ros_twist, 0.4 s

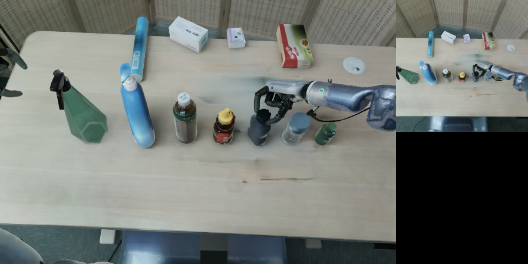R 448 -124 128, -54 68 -50, 83 54 -17, 39, tips -41 90 115, -60 125 132, -60 81 85, -71 68 75, -75 71 47. L 430 472 258, 17 -68 -71, 99 10 14, 60, tips -10 83 128, 3 135 140, 8 93 80, 28 73 79, 50 83 86. Camera 13 23 848, 46 3 -89, 7 -100 0

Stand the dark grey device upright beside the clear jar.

right_twist: {linear: {x: 0.000, y: -0.001, z: -0.005}, angular: {x: 0.00, y: 0.00, z: 0.00}}
right_gripper: {position: 0.000}
right_thumb: {thumb_x: 0.000, thumb_y: 0.000, thumb_z: 0.000}
right_index: {index_x: 0.000, index_y: 0.000, index_z: 0.000}
right_middle: {middle_x: 0.000, middle_y: 0.000, middle_z: 0.000}
right_ring: {ring_x: 0.000, ring_y: 0.000, ring_z: 0.000}
right_little: {little_x: 0.000, little_y: 0.000, little_z: 0.000}
left_twist: {linear: {x: 0.000, y: 0.000, z: 0.000}, angular: {x: 0.00, y: 0.00, z: 0.00}}
left_gripper: {position: 0.064}
left_thumb: {thumb_x: 0.000, thumb_y: 0.000, thumb_z: 0.000}
left_index: {index_x: 0.000, index_y: 0.000, index_z: 0.000}
left_middle: {middle_x: 0.000, middle_y: 0.000, middle_z: 0.000}
left_ring: {ring_x: 0.000, ring_y: 0.000, ring_z: 0.000}
left_little: {little_x: 0.000, little_y: 0.000, little_z: 0.000}
